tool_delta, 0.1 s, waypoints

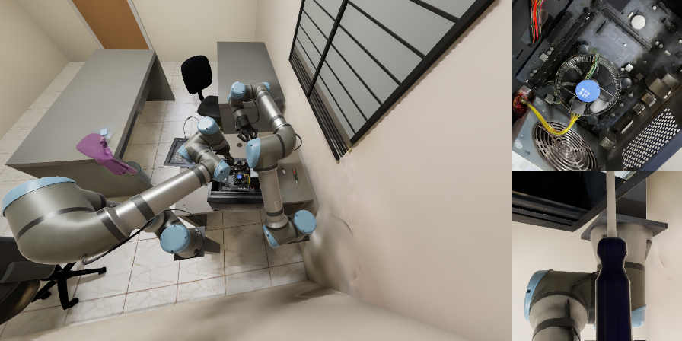R 26 710 586, 41 43 -80, 88 5 47, 20. L -110 739 494, 16 98 14, -64 0 77, 12. Camera 1075, 5 87 50, 100 -6 0

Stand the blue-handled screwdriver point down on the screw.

R516490496499493501480 L499500501500499500499
